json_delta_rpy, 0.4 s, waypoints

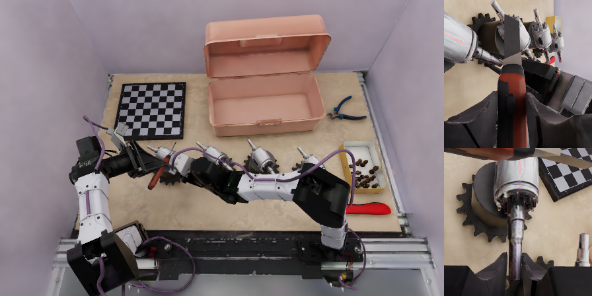R 244 149 96, 55 67 -49, 83 -43 35, 16. L 220 234 189, 54 -74 -41, -7 -52 85, 31. Camera -145 12 977, 47 3 -88, 2 -100 -3

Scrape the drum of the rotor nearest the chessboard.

{"right": {"position": {"x": -0.1, "y": 0.1, "z": 0.1}, "rotation": {"roll": 0.0, "pitch": -0.1, "yaw": 0.1}, "grip": 0.00}, "left": {"position": {"x": 21.0, "y": 44.4, "z": -22.5}, "rotation": {"roll": -4.3, "pitch": 7.4, "yaw": 9.0}, "grip": 0.00}}
